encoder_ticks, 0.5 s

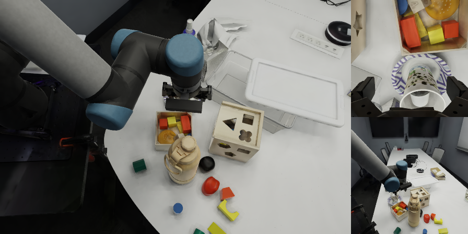R joints -202 -68 125 -145 -76 78, 508 -1 176, 8 23 -97, -98 19 -3, 85. Camera 446 -373 791, 3 45 -89, 100 -7 0
-256,1270,3468,394,1181,2937,85

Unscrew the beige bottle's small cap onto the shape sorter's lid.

-383,1143,3335,644,1047,2667,85
